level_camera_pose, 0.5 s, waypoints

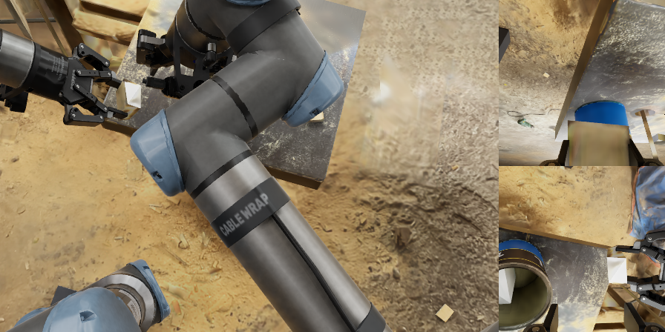R -89 689 327, -33 94 8, -94 -34 3, 63. L -194 803 326, 72 69 -5, 1 6 100, 52. Camera 1586, 4 97 25, 100 -4 0
R478672332467594508406466503063 L452701331572569495501506600052

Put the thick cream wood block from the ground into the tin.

R478672332466594508406466504063 L469690331574566487501519598012
